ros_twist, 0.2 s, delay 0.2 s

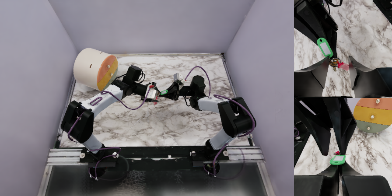R 288 -44 192, 3 100 0, 100 -3 0, 2. L 268 -20 201, -14 -92 -37, -88 29 -38, 46. Camera -173 44 954, 50 -1 -87, -2 -100 0

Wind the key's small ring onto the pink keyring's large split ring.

right_twist: {linear: {x: -0.001, y: 0.001, z: 0.001}, angular: {x: 0.00, y: 0.00, z: 0.00}}
right_gripper: {position: 0.000}
left_twist: {linear: {x: 0.006, y: 0.020, z: 0.011}, angular: {x: 0.00, y: 0.23, z: 0.09}}
left_gripper: {position: 0.046}
